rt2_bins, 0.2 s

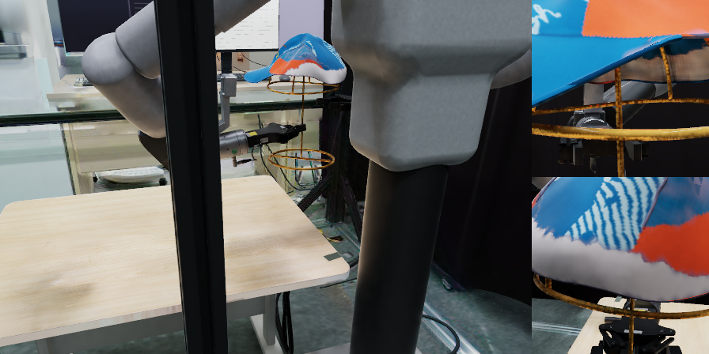R 308 3 317, -17 98 6, 99 17 0, 44. L 296 74 267, 2 -99 14, -100 -2 0, 4. Camera -570 431 513, 89 -28 -37, -30 -96 1

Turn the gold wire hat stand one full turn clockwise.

0 128 132 128 128 128 127 96 128 128 128 128 128 128 255
